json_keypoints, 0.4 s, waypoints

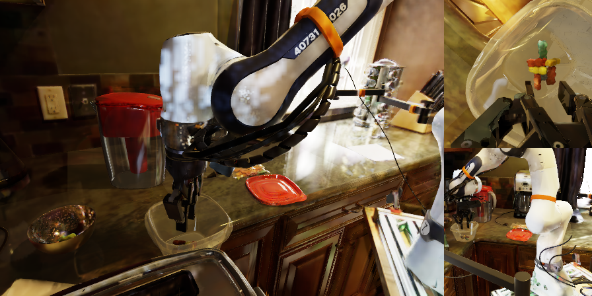R 544 220 76, 2 1 -100, -7 100 1, 36. Camera 345 594 409, 30 -88 -38, -94 -34 4
{"arm": {"points": [542.0, 219.2, 196.4, 546.1, 191.9, 76.3, 542.3, 248.2, 76.6]}}

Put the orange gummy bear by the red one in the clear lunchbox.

{"arm": {"points": [545.2, 182.7, 256.3, 548.3, 150.7, 137.3, 548.4, 207.3, 135.5]}}
